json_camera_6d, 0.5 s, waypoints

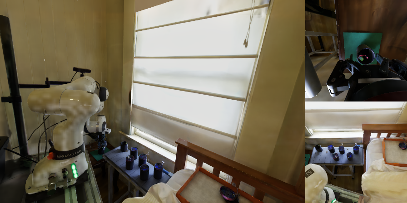R -514 468 1245, -7 97 22, -77 -19 60, 85. Camera 556, 7 -97 -22
{"arm": {"position": [-0.514, 0.468, 1.245], "rotation": [-0.630, 0.126, -0.767, -0.773, -0.193, 0.604], "gripper": 0.085}}

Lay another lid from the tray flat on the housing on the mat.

{"arm": {"position": [-0.493, 0.338, 1.206], "rotation": [-0.630, 0.128, -0.766, -0.774, -0.194, 0.603], "gripper": 0.085}}
